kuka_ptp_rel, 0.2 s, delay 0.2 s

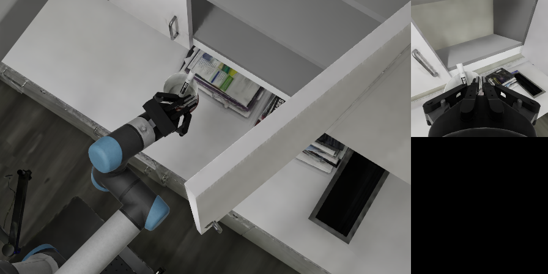R joints -181 -95 99 -156 -95 13, 617 109 590, 88 -9 -46, -18 -97 -16, 7. Camera 360 -188 1927, 16 15 -98, 68 -73 0

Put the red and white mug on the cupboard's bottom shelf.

PTP_REL {A1 0.11, A2 1.96, A3 -4.69, A4 2.73, A5 -0.10, A6 0.05}
GRIP(0.1)
